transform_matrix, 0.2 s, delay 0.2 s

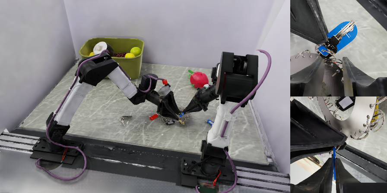R 224 -205 100, 3 67 -74, -33 -69 -65, 3. L 217 -176 75, -44 -90 -9, -89 44 -12, 23. Camera -452 -143 705, 77 14 -62, 17 -98 0
right matrix: 0.943 -0.330 0.034 0.224 -0.265 -0.689 0.675 -0.205 -0.200 -0.645 -0.737 0.100; gripper: 0.003
left matrix: -0.147 -0.888 -0.436 0.217 -0.029 0.444 -0.895 -0.176 0.989 -0.119 -0.091 0.075; gripper: 0.023

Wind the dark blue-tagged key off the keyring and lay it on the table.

right matrix: 0.948 -0.316 0.042 0.218 -0.261 -0.692 0.673 -0.208 -0.183 -0.649 -0.738 0.101; gripper: 0.000
left matrix: 0.135 -0.888 -0.440 0.220 -0.163 0.418 -0.894 -0.180 0.977 0.192 -0.088 0.076; gripper: 0.012
